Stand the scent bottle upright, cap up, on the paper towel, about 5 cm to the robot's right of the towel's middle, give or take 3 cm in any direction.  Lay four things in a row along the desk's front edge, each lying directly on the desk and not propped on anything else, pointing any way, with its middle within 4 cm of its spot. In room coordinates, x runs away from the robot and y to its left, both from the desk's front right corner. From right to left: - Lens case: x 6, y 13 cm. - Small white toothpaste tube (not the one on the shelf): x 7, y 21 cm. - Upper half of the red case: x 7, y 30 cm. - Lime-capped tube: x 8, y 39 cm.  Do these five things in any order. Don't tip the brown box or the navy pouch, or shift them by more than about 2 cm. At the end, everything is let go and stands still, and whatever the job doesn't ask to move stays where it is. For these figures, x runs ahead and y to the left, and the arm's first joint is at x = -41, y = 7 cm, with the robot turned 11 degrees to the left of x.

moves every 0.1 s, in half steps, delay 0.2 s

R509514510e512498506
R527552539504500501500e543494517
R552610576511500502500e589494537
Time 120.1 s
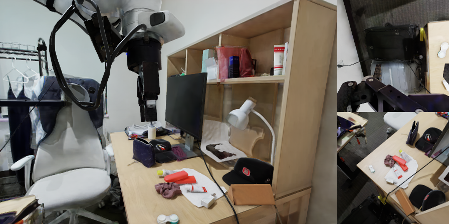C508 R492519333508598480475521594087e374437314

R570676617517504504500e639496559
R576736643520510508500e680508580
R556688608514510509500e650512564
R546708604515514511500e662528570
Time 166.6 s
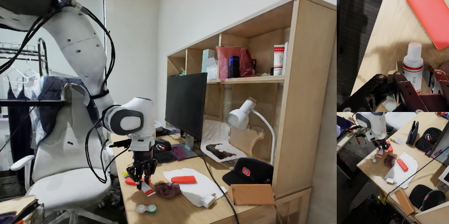C508 R477599401499600498572502570032e415450350

R496526499
R496526499
R496526501
R496520501
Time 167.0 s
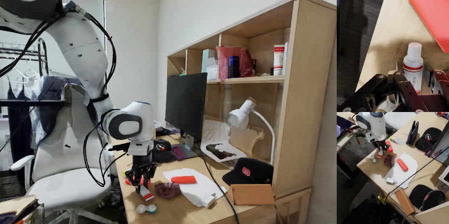C508 R477602401499600498573502569032e416451352

R497514503
R497510503
R497506505
R497506505
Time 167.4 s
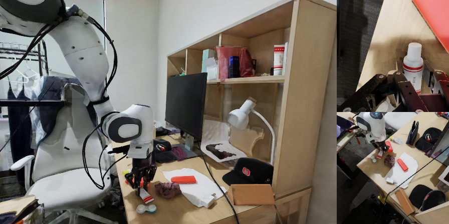C508 R476604400499600498573502569032e417452353

R495504503502500498517
R495504503502500500517
R495502503502500500517
R497500503500500500510
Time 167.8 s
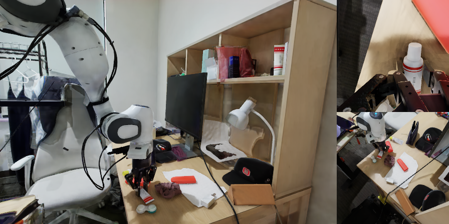C508 R476605401500600499573501569039e417452353

hold
hold
hold
hold
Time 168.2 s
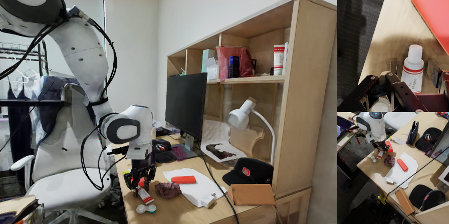C508 R476605401500600499573501569049e416452353

hold
R503472497
R505444497
R525428494498514498500
R542418488495528497500
R563428481491540498500
R575446479489546496500
R584466481487550497500
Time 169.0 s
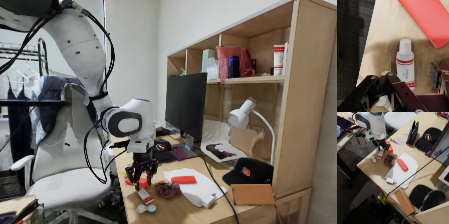C508 R480596401501600500580499560049e414450350

R588482482487552497500
R591494483485552497500
R595502484485552497500
R597506486484552500500
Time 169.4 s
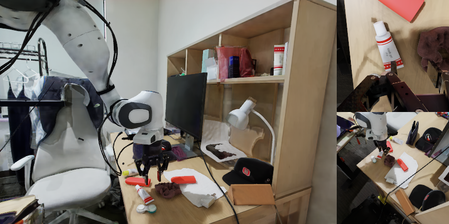C508 R491591399502600497593499536049e415450350

R599506485484552500500
R602504487484552500500
R600504489484552500500
R600504489484552502500
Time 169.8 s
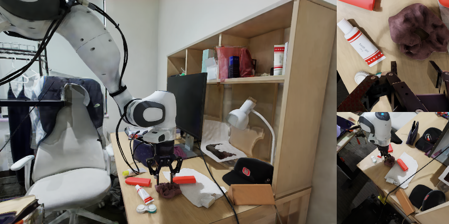C508 R503591396501600491600500510049e420455354

R599504492484554504500
R599504494486554503500
R599504494489554505500
R601504493489554505500
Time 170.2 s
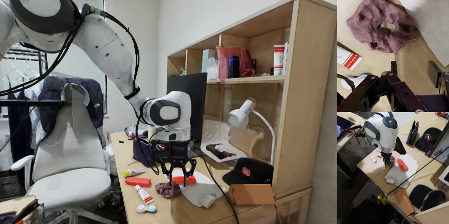C508 R515591394497599485599500483049e426462359

R601504493489554507500
R599504494489552507500
R589504496491546506500
R578506499493538506500
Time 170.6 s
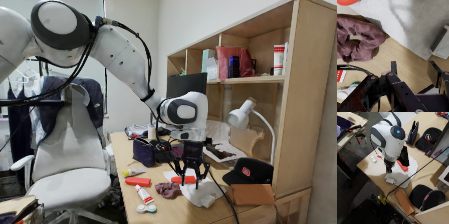C508 R527591392491598482590500457049e433471362

R558504501495524503500
R548502503495520503500
R542500503495518503500
R538496504497518505500
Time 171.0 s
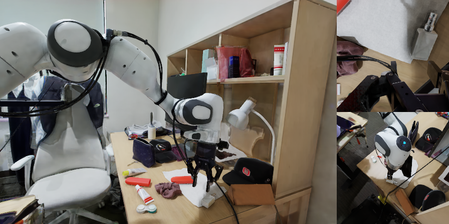C508 R535592391487597481582500443049e440480363

R537496502497516505500
R536498498499514504500e525560509
R534498498498514502500e523560509
R534498498497512503500
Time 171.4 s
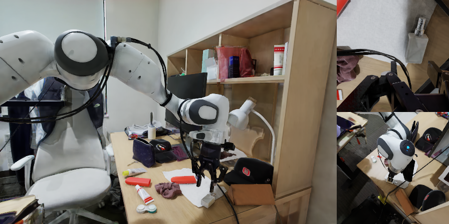C508 R539592391484597481577501436049e443486363

R527498502496508501500
R520496506496504501500
R513496505
R509494504
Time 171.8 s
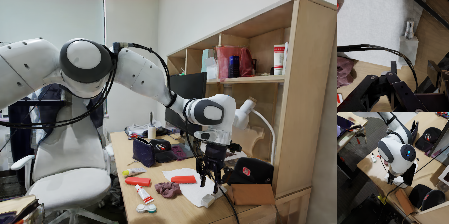C508 R542592390482597482573500432049e445490364

R509494502
R508494500
R508494500
R506498501
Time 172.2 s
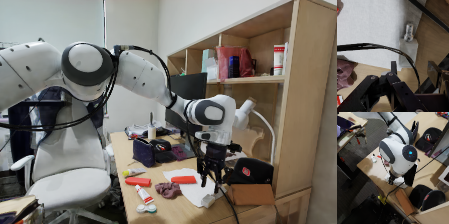C508 R542592391482597481573500432049e446492364

hold
hold
hold
hold
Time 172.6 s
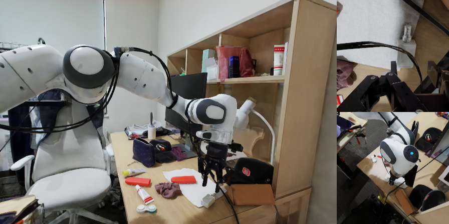C508 R543592391482596481573500432049e446494364

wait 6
R496514501
R495532503
R495550503
R495566503
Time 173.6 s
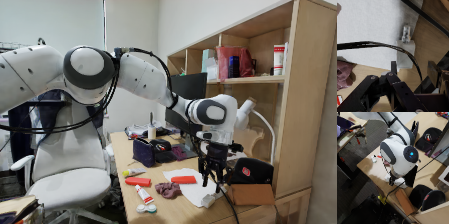C508 R543593391482596481573500431049e446495364

R499568504
R503564505
R505544505e499526513
R506526507e498516511
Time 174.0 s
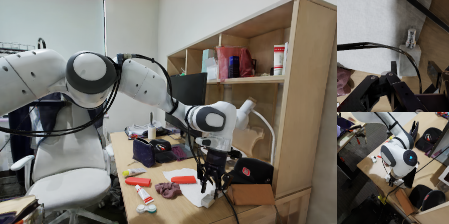C508 R542601390480596480573501431049e447497365

R509512504
R511506504501494496500
R511504504499494496460
R511506502499496496460
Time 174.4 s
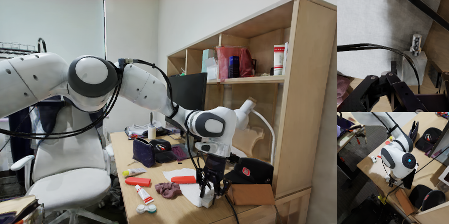C508 R541603391479596482572502431049e447499365

R509506502499496496460
R506506501499498496464
R504506501500498498469
R502506500500500498469
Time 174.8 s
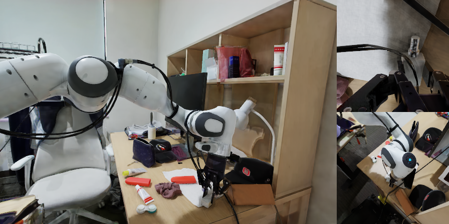C508 R542603391481596481573501432030e447500366

R500492498500500500469
R500478498
R500456500
R498436502
R492426510e483468508
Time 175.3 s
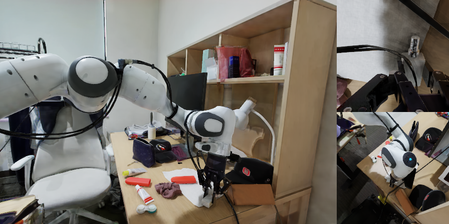C508 R543603391482596480574500432030e446499366

R483422514e480466511
R478438513
R477458507
R479472499499502506490
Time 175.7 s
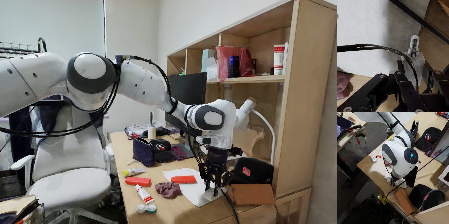C508 R544595393484597481574498433030e445498367

R482480492499502506490
R482480492499504506490
R482480492499504506490
R485482495501502506490
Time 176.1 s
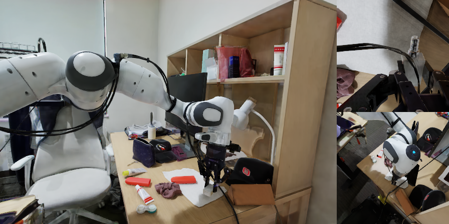C508 R544594394484597480574498433030e444497368

R487484497
R491490498
R493496497
R495502497
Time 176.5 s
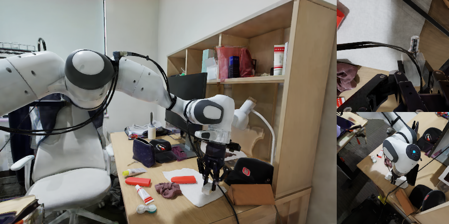C508 R542592393482596480574500432030e444496368

R496506499
R497506503
R499504504
R501502506
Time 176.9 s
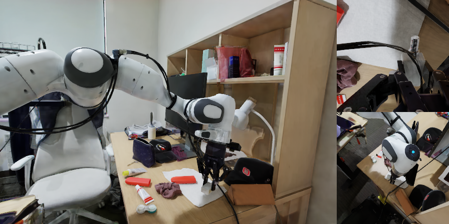C508 R542592392481596480573501432030e444495368

R503500505
R505500503
R504500501
R506500499
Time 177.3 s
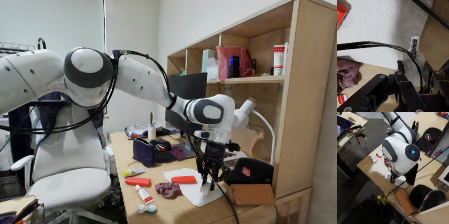C508 R541592393481596481574501432030e444495368

R506502499
R504502499
hold
hold
hold
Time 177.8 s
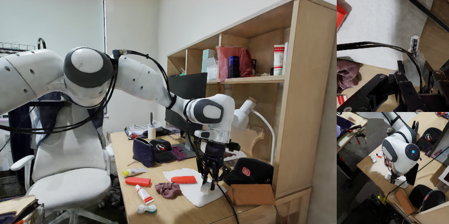C508 R542592393482596481574501432030e443494368

R501496504510494490490
R500492508522488481490
R491486514533482474490
R473480518539482475490
R463478519541480474490
R459480518544480476490
